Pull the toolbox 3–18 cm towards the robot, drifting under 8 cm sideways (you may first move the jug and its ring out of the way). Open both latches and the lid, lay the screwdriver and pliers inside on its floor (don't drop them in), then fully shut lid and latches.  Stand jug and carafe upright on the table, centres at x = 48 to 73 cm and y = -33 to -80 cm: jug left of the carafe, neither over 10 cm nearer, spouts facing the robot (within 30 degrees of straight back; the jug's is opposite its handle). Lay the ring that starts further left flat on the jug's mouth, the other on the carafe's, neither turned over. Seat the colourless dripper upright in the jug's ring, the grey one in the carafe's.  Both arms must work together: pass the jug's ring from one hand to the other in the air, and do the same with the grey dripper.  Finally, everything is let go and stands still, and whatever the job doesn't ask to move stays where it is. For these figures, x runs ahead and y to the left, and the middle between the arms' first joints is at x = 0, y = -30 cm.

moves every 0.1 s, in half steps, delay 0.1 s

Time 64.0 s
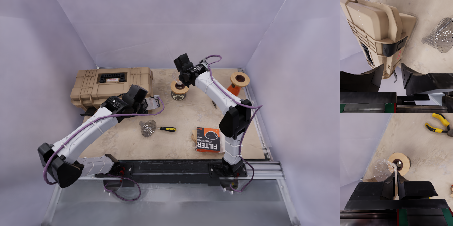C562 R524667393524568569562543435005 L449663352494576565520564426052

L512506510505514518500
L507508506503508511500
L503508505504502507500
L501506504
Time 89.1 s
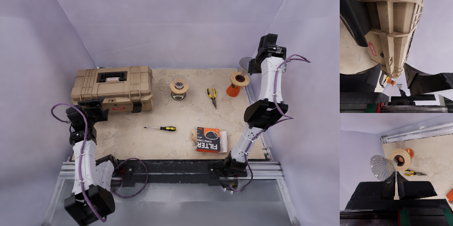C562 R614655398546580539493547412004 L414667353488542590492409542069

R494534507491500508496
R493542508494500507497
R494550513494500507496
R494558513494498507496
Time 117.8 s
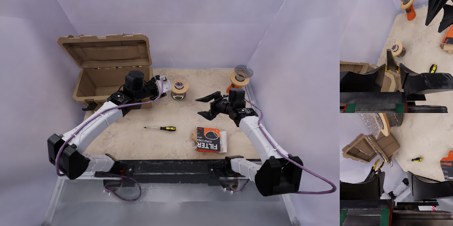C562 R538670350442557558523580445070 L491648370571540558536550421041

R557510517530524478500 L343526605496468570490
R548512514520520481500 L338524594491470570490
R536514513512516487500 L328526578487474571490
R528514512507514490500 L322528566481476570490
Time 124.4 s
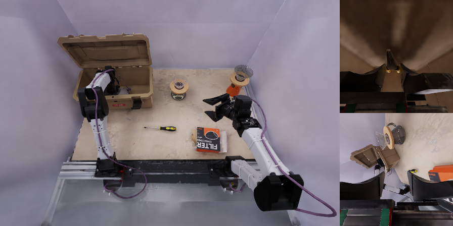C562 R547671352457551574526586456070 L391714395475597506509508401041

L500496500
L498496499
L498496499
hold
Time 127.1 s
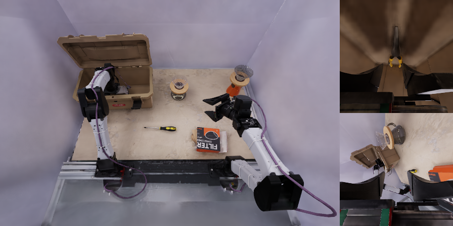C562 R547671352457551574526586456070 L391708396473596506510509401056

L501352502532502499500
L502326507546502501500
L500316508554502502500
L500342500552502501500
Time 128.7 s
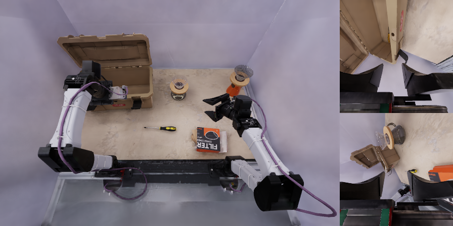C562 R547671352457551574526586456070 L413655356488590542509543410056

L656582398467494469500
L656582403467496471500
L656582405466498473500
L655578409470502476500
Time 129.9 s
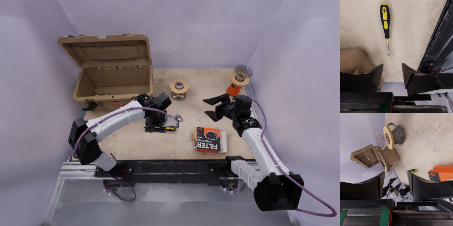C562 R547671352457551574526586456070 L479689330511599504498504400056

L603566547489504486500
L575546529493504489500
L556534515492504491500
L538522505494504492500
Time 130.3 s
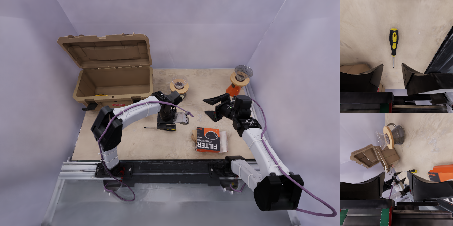C562 R547671352457551574526586456070 L491698338513599500497500400056

L528518498495504494500
L521516494495504494500
L520514496495504494500
L518516495495502494500
L518516495495502494500
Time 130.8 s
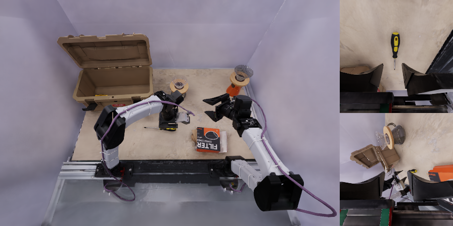C562 R547671352457551574526586456070 L493699339514599499497499400056

L518514497497502495500
L512512495
L507506498
L501504498
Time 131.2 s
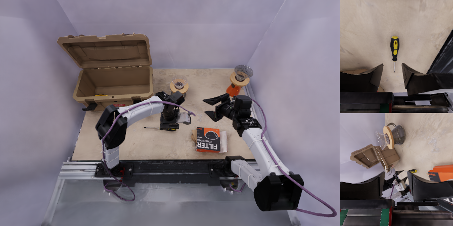C562 R547671352457551574526586456070 L495700338516599498496498400056

L496504499
L494504498
L494504498
L494502498
L494504498
L494504498
L494502498
L494502498
L495502496
L495502496
L494502498
L494502498
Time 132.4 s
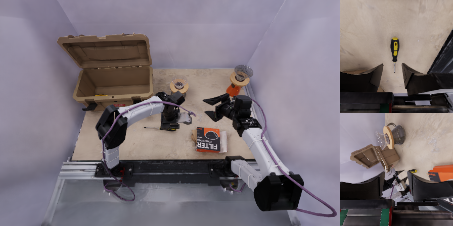C562 R547671352457551574526586456070 L496700338517598498496498400056

L496500499
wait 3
L510520501500502500500
L524542503503504497500
L525566501
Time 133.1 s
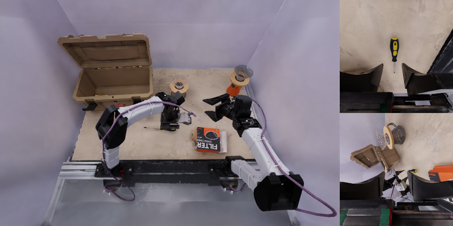C562 R547671352457551574526586456070 L495701338517599497496498400056

L525580501503504497500
L520564502503504497500
L519544506503502497500
L519520508504502495500
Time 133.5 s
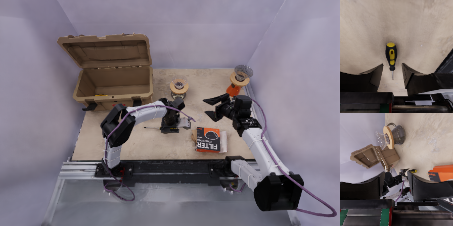C562 R547671352457551574526586456070 L495713336514599495495495400056

L519508508506502495500
L515504505504502495500
L513504504
L512504502
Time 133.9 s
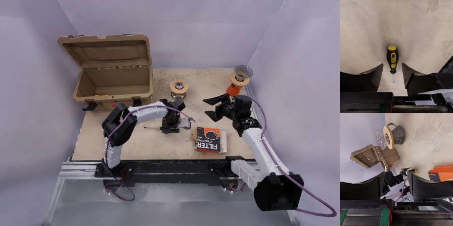C562 R547671352457551574526586456070 L496714337515599496495496400056

L510502501
L510502501
L506502500
L504502501
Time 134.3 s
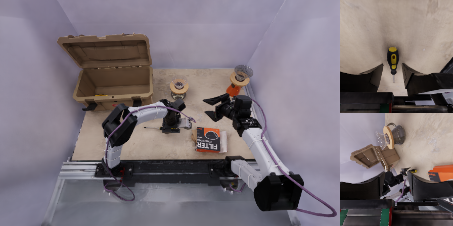C562 R547671352457551574526586456070 L497714337516599496494497400056

hold
hold
hold
hold
L500500500500500500460
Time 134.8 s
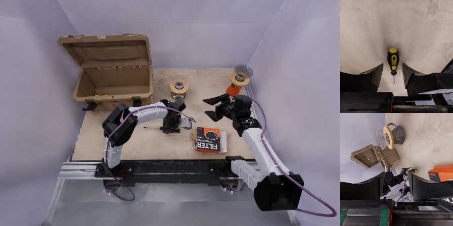C562 R547671352457551574526586456070 L498714337516599497494498400056

L500500500500500500460
L500500500500500500460
L500500500500500500474
L500500500500500500474
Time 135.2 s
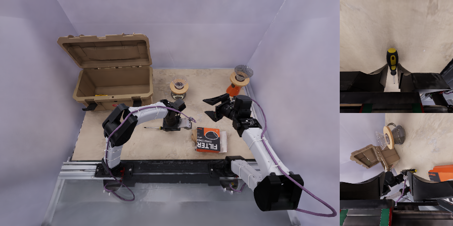C562 R547671352457551574526586456070 L498714337517599497494498400026

L500500500500500500474
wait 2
L492476493497500503490
L485452487496498507490
L477414487494488507490
L474378490496478505490
L464346502503450497490
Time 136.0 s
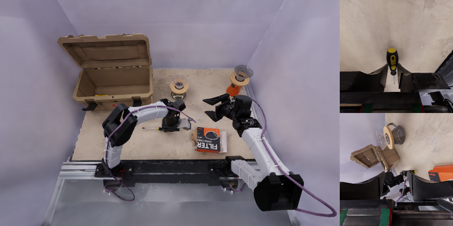C562 R547671352457551574526586456070 L495712335512599493496494400026

L446326505506428493490
L426318511507412490490
L415322520507404490490
L412342530508400488490
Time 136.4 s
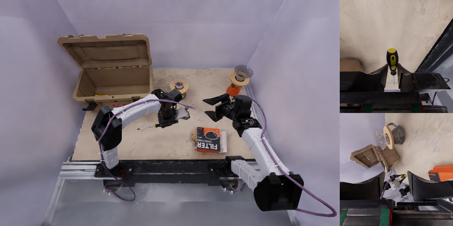C562 R547671352457551574526586456070 L490692336517599498524494403026

L413360532506400487490
L413380541507400483490
L415390548508400481490
L417402554509398478490
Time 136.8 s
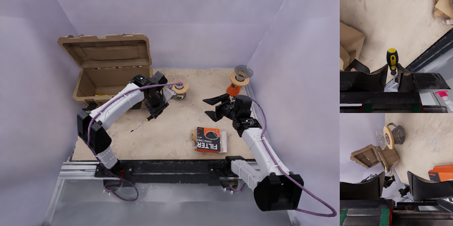C562 R547671352457551574526586456070 L478675342522597509565492424026

L421406560511398476490
L423414562512398474490
L424418565514398475490
L425418567514396473490
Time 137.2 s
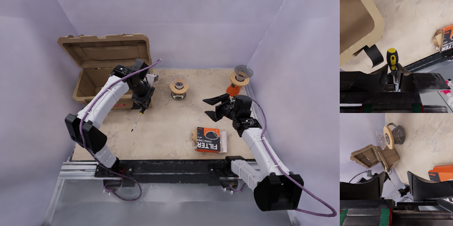C562 R547671352457551574526586456070 L466667351523595521592486464026

L425418569516396474490
L424416571517394472490
L422418571516394474490
L421420575516394474490
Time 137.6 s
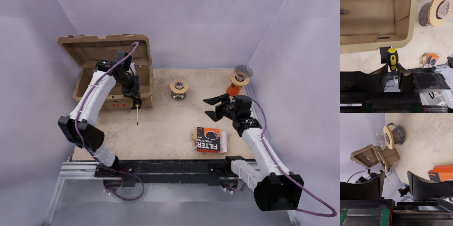C562 R547671352457551574526586456070 L455661360520592532596475511026

L421424576516394474490
L421438583514392473490
L420450587512392472490
L419462595517394472490
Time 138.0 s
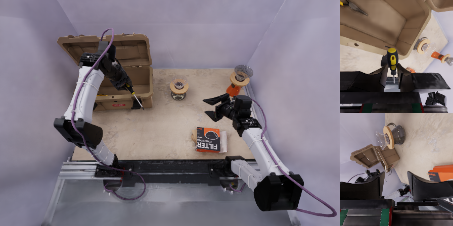C562 R547671352457551574526586456070 L445653371512589545576462553026

L417468603521394471490
L419480616528398471490
L421484633538400472490
L427502633538412478490
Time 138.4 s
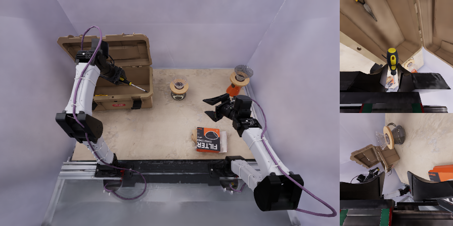C562 R547671352457551574526586456070 L436655382502587549538455580026

L430520623535420481490
L439528601525436487490
L443526585521448492490
L451508565520462498490
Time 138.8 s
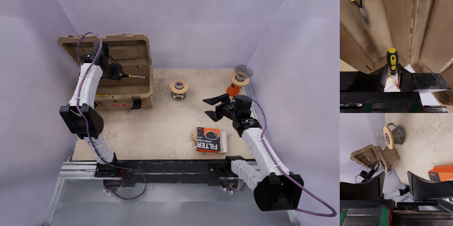C562 R547671352457551574526586456070 L430663397493584553506447585026

L459496546516470501490
L465482533516478503490
L467476526515484505490
L468476522513486504490
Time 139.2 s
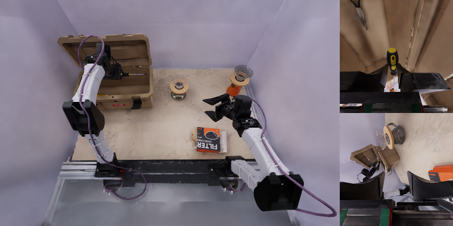C562 R547671352457551574526586456070 L428667401489584554496445584026

L470476518513488506490
L470476516513490506490
L470476516513490506490
L475478513511492505490
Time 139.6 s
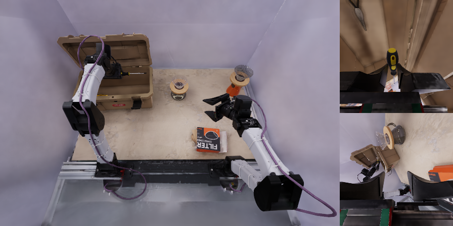C562 R547671352457551574526586456070 L427666402488583555494444583026

L483482509508494502490
L493486504506496502490
L500488500
L502490499
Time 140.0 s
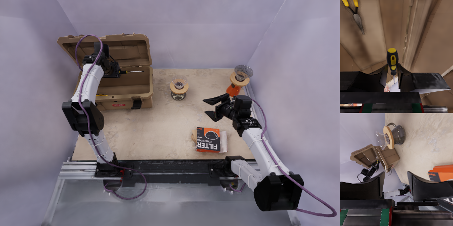C562 R547671352457551574526586456070 L424665404484580557492441581026

L503490497
L504492495
L504492495
L504492495
L503492497
L503492497
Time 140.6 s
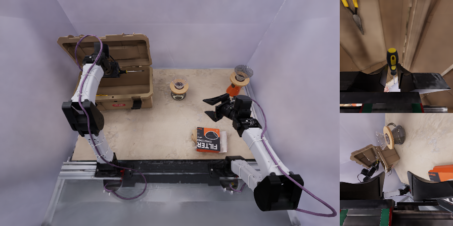C562 R547671352457551574526586456070 L424665404484580558492441580026

L503496497
L502500499
L504502499
L504504499
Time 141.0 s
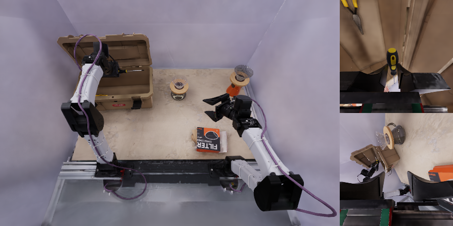C562 R547671352457551574526586456070 L424663404484580558492440580026

L504504499
hold
L501528496488502498490
L503552490478502498490
L507592492463502497490
L510626495451502496490
L510648501449502495490
L509654498449500495490
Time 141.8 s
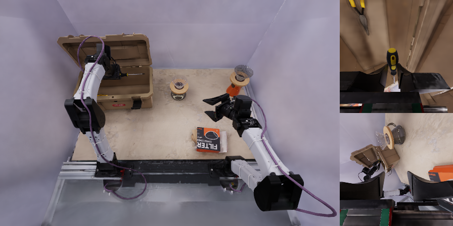C562 R547671352457551574526586456070 L424673404484586548492450586026

L510646495456500495490
L511632499464500495490
L510618501472500496490
L510606501478500496490
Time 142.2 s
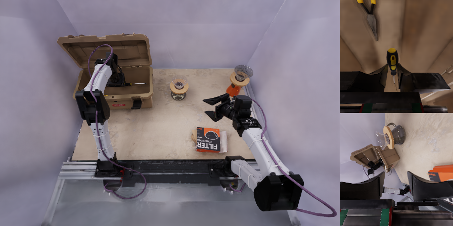C562 R547671352457551574526586456070 L424695403485594529491469595026

L510590503487500496490
L510582503490500497490
L509574497490502497490
L509574490489502497490
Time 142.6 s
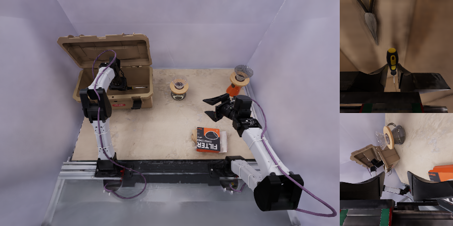C562 R547671352457551574526586456070 L424704404485596525491473596026

L510564488489502497490
L510552488489502497490
L509544490490502499490
L507542490490502499490
